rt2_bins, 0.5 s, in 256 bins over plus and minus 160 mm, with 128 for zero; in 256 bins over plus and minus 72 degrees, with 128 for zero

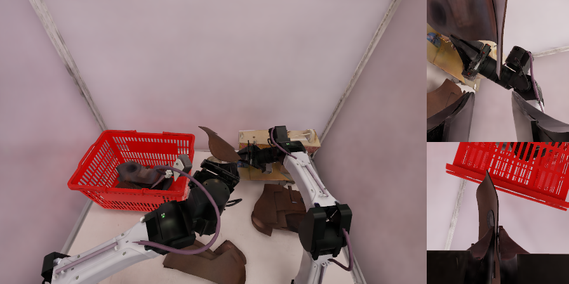R 443 -120 278, 30 77 -56, -94 14 -31, 2. L 273 -67 428, 98 -15 -16, 7 -46 88, 40. Camera -68 -22 878, 71 -2 -71, -3 -100 0

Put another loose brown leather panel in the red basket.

0 128 129 128 128 128 128 255 165 119 126 131 128 132 136
